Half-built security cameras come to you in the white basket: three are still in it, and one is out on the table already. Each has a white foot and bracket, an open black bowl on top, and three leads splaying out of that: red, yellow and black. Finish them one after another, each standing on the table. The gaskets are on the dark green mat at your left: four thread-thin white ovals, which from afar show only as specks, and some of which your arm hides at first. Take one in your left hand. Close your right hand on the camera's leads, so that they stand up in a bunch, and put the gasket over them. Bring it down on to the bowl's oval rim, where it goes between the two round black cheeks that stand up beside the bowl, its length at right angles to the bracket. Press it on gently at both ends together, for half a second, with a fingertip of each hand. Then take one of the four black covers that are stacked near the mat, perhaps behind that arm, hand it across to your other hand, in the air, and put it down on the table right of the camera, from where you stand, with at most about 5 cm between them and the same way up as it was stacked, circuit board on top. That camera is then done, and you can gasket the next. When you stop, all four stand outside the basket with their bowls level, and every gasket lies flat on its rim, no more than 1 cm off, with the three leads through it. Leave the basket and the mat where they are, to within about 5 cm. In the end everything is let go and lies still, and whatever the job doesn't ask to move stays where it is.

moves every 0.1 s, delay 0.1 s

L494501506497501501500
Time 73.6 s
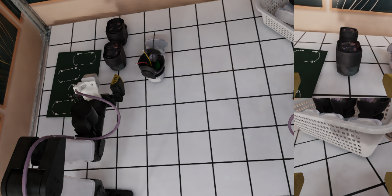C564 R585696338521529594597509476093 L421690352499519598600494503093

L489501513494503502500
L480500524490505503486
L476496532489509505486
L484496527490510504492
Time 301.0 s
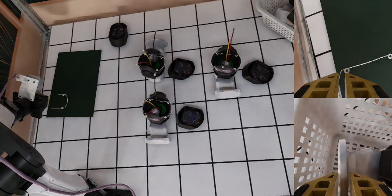C564 R572696396461582542561489578011 L365701343509577563595513471004

R505431502515500501490
R504426502517500501490
R504423503518499500490
R502426503518499500490
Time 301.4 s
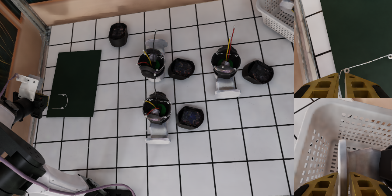C564 R573684396461579548562484577011 L365701343509577563595513471004

R501430503517499500490
R501447502514499500490
R501458503511500500490
R501468503509500500490
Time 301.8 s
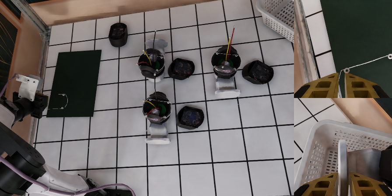C564 R573672396461574555562477575011 L365701343509577563595513471004

R501472503508500500490
R502472503508500500490
R502472504509500499490
R502473504508500499490
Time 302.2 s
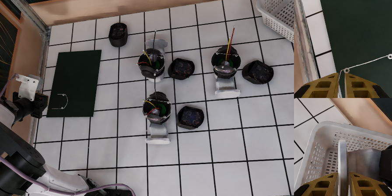C564 R573671396461574555562477575011 L365701343509577564595513471004

R501477503507500499490
R501484504506500500490
R500494502
R501502503
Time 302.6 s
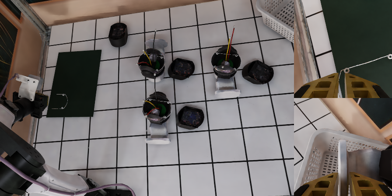C564 R574663396461570560561471574011 L365701343509577564595513471004

R501509504
R501512503
R501510502
R501510502
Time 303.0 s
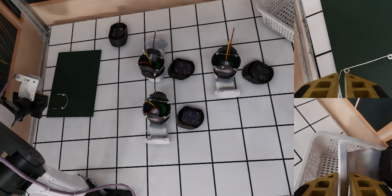C564 R574662397461569561561470573011 L365701343509577564595513471004

R500508502
R500506502
R501505502
R501505501
R501505501
R498506496499499500490
R496507491498498500490
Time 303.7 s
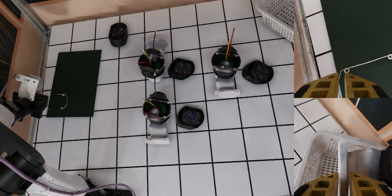C564 R574663397461569561561470573011 L365701343509577564595513471004

R489508476497495500490
R483496464499492499490
R484477468505492499490
R482466470509490498490
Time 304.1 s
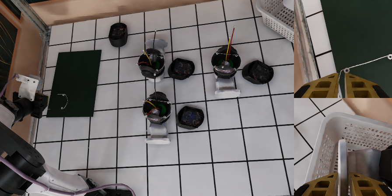C564 R572676389459576551561482577011 L365701343509577564595513471004

R479468470510488498490
R476480460506487499490
R480487468503489499490
R478490467502489500490
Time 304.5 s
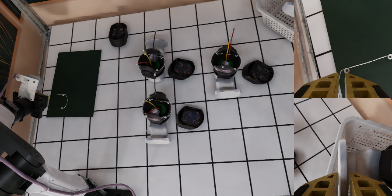C564 R569671380456574551556478580011 L365701343509577564595513471004

R475490465502488500490
R471493453500487500490
R475488463501488500490
R475486463502488500490
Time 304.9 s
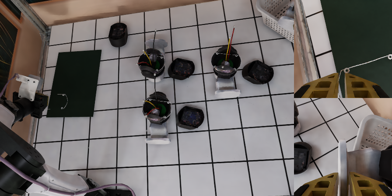C564 R565672371453575547550479584011 L365701343509577564595513471004

R475489460501487500490
R472496449498487500490
R475495459498488501490
R475495457497488501490
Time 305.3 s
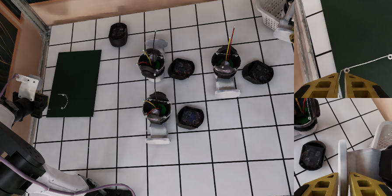C564 R561671361450575544543477588011 L365701343509577563595514471004

R475496454497488501490
R472500444495487501490
R475498453495489501490
R475497453495488501490
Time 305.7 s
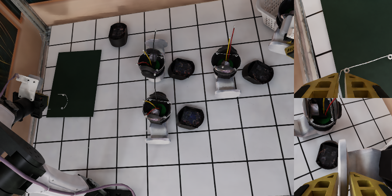C564 R556671352448576540535477591011 L365701343509577563595514471004

R475500451494488501490
R473504442492487501490
R477503450492489501490
R478501449493489501490
